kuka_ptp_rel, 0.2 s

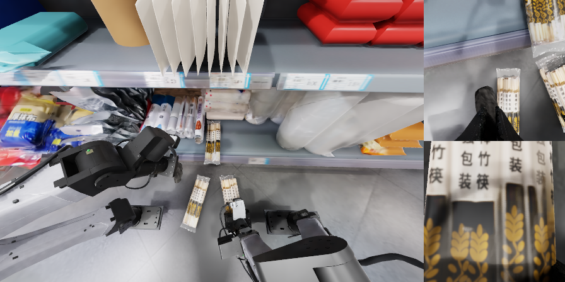R joints 106 122 29 0 30 97, 29 -102 55, 50 9 -86, 17 -99 -1, 68. L joints -46 61 48 -53 -8 -32, 185 152 311, 38 -19 -91, -23 -97 10, 10. Camera 36 5 740, 50 2 -87, 3 -100 0

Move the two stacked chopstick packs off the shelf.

R: PTP_REL {A1 -0.14, A2 1.22, A3 0.22, A4 0.78, A5 -0.07, A6 0.18}
R: GRIP(27.0)
L: PTP_REL {A1 -3.18, A2 4.37, A3 1.67, A4 2.72, A5 -2.17, A6 -2.49}
L: GRIP(0.4)
